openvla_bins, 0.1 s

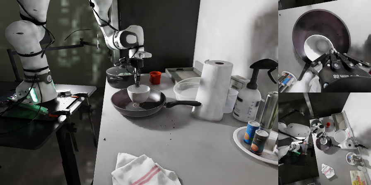R -9 -37 1089, 3 98 20, -11 -20 97, 6. Camera 503, -1 -91 -41

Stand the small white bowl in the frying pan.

127 131 127 128 129 128 1
